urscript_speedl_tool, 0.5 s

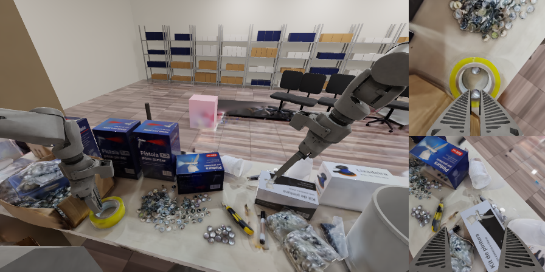R 315 412 476, -22 94 26, 76 0 65, 119. L -410 572 412, 0 100 0, 38 0 -92, 19. Base. Camera 635, 0 51 86, 100 -1 0

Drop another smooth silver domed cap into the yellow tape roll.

speedl(in_tool([0.000, 0.000, 0.000, 0.00, 0.00, 0.00]), a=5) # right
rq_move(2) # right
speedl(in_tool([0.003, -0.003, -0.003, 0.00, 0.01, 0.00]), a=5) # left
rq_move(183) # left
set_base([0.000, 0.000, 0.000])
